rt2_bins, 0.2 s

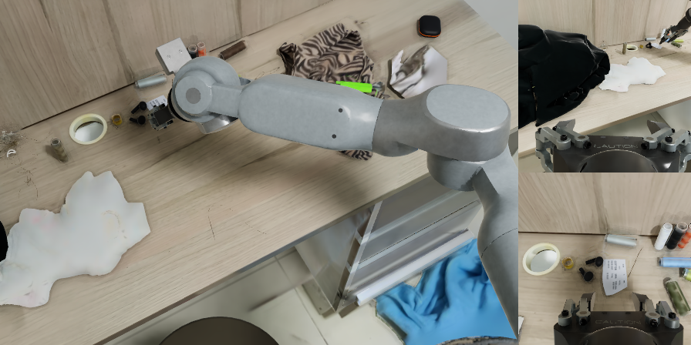R 748 -70 46, 54 5 -84, 5 -100 -3, 54. L 296 440 204, 74 -33 -59, -40 -92 2, 101. Camera 85 102 977, 44 -24 -87, -48 -88 0

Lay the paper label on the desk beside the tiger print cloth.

0 132 128 125 127 127 128 122 128 128 128 128 128 128 0
